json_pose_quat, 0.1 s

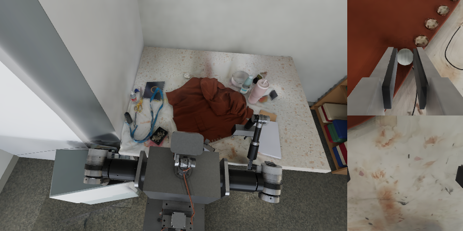R 391 -417 72, 1 -1 -100, 0 -100 1, 82. L 348 -191 26, 62 -35 -71, -50 -87 -1, 12. Camera -184 34 1302, 50 3 -86, 9 -100 2
{"right": {"position": [0.391, -0.417, 0.072], "rotation": [0.003, 1.000, 0.001, 0.004], "gripper": 0.082}, "left": {"position": [0.348, -0.191, 0.026], "rotation": [0.095, 0.892, -0.238, 0.372], "gripper": 0.012}}

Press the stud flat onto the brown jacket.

{"right": {"rotation": [0.004, 1.000, 0.001, 0.004]}, "left": {"position": [0.348, -0.191, 0.023], "rotation": [0.097, 0.892, -0.239, 0.372], "gripper": 0.008}}
